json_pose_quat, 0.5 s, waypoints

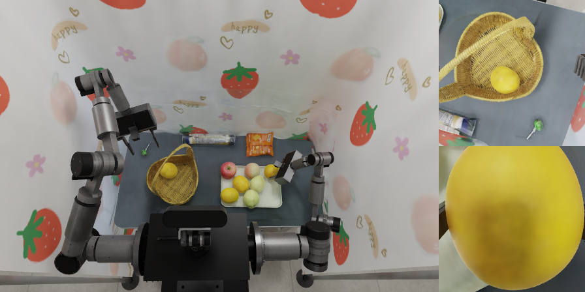R 399 -355 42, 19 32 -93, 87 -50 0, 71. L 365 218 392, -32 -19 -93, -27 96 -10, 92. Camera -94 -43 1296, 46 -3 -89, -2 -100 2
{"right": {"position": [0.399, -0.355, 0.042], "rotation": [0.096, -0.850, -0.491, -0.165], "gripper": 0.071}, "left": {"position": [0.365, 0.218, 0.392], "rotation": [0.174, 0.127, -0.974, 0.073], "gripper": 0.092}}

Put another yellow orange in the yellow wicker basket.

{"right": {"position": [0.398, -0.357, 0.068], "rotation": [0.096, -0.850, -0.491, -0.166], "gripper": 0.031}, "left": {"position": [0.366, 0.218, 0.392], "rotation": [0.174, 0.128, -0.974, 0.073]}}
